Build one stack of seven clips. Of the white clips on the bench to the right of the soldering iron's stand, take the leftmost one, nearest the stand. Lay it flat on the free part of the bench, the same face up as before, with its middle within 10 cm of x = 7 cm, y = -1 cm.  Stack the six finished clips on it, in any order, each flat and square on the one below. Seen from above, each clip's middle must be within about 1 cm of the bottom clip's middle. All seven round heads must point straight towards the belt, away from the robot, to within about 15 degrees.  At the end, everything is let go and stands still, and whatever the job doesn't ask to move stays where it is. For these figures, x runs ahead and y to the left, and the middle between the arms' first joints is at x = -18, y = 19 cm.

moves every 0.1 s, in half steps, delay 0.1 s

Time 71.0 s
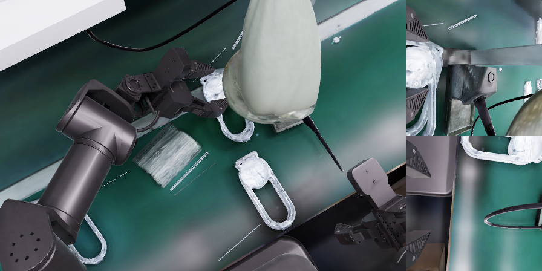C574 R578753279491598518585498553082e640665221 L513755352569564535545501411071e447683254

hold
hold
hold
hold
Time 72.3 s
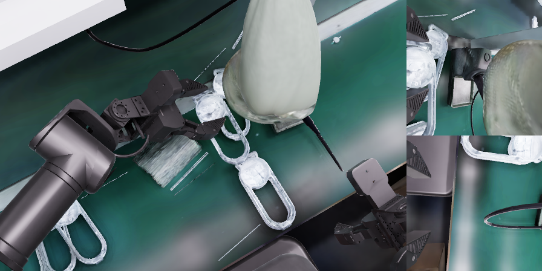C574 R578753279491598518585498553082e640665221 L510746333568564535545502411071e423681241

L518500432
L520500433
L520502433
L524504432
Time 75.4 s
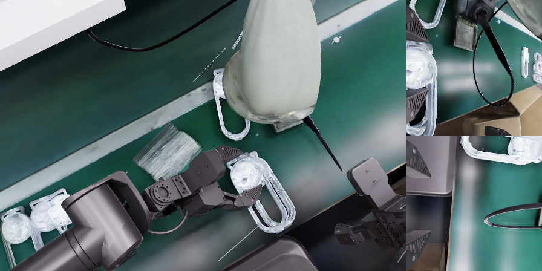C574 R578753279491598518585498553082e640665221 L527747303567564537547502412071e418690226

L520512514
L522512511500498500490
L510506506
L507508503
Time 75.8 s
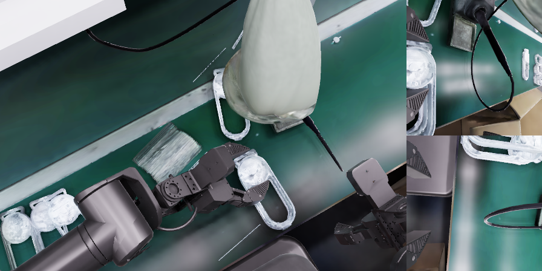C574 R578753279491598518585498553082e640665221 L530749305567564538548502412071e421692229

L505510504
L506512502
L504512501
L504512500
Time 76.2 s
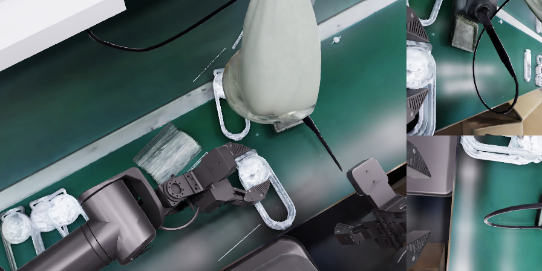C574 R578753279491598518585498553082e640665221 L531752306566564538548502413071e422693229

L504512500
L504506500
L503504499
L501504498
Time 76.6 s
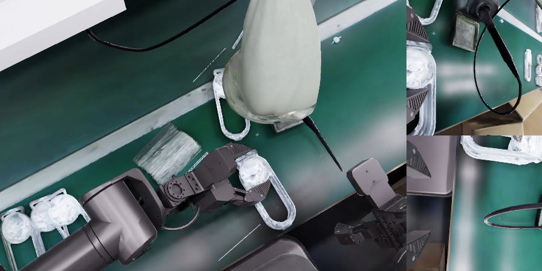C574 R578753279491598518585498553082e640665221 L531753306567564538548502412071e423694229

L501504498
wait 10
L501502498498500499516
L501502498498500499516
L501502498500500500513
L499496502500500500505
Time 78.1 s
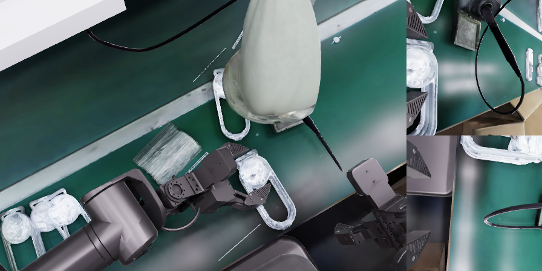C574 R578753279491598518585498553082e640665221 L531754305567564538548501412083e423694229

L499496502
L501496503
L500496504
L499496504
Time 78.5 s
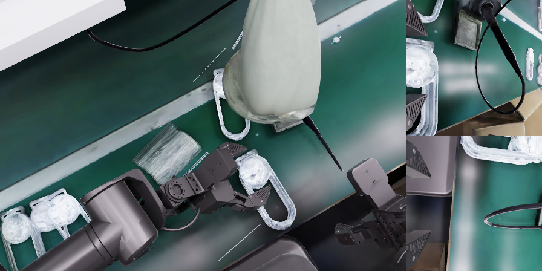C574 R578753279491598518585498553082e640665221 L531754305567564538548501412086e422693229

L492476499
L483456493
L473456515503506499487
L465470534503512499487
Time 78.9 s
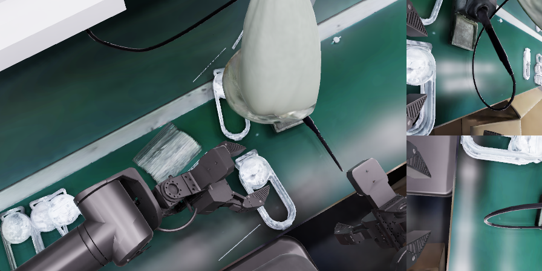C574 R578753279491598518585498553082e640665221 L529748304568564536547500412085e421691229

L458488552503514499473
L458498557501516496479
L473506537500510500487
L479510532500510500481
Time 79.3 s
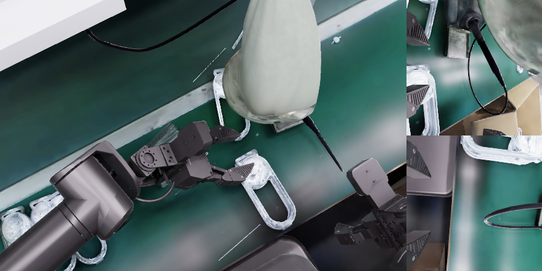C574 R578753279491598518585498553082e640665221 L523745313573562529537501407059e420687233

L488510530499516497485e524506520
L481514538501512498489e526508521
L490508526501508498500
L493512519501508498492
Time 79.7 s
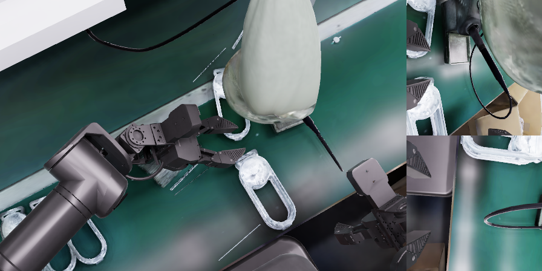C574 R578753279491598518585498553082e640665221 L520746319576561522527500404043e424687237

L498512516501510498493
L497516514498508499495
L497514512498506499500
L497512512500506500500
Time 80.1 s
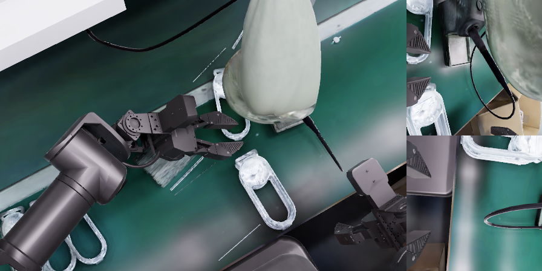C574 R578753279491598518585498553082e640665221 L520748322579559517521500402037e428687241

L498512510500508500500
L500510511500508500500
L498510510
L498506506
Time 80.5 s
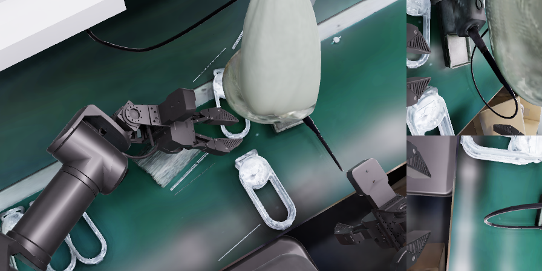C574 R578753279491598518585498553082e640665221 L520749324580559513516500401037e432687244

L498504499
hold
hold
hold
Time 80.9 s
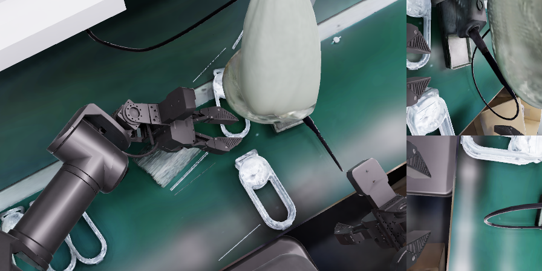C574 R578753279491598518585498553082e640665221 L520750324580559512516500401037e433688244

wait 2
L510516502
L517526505501500498500
L519526501
L509524499
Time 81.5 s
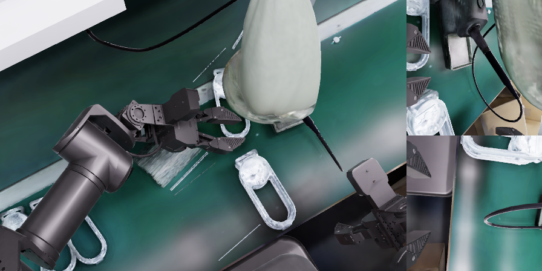C574 R578753279491598518585498553082e640665221 L522753325580559513515500401037e436689245

L507520498
L509520499
L507514498
L504512500
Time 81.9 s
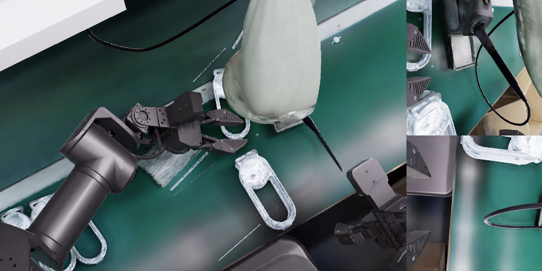C574 R578753279491598518585498553082e640665221 L523756325580559513515500401037e439690245

L503514499
L503516497
L503516497
L503512497
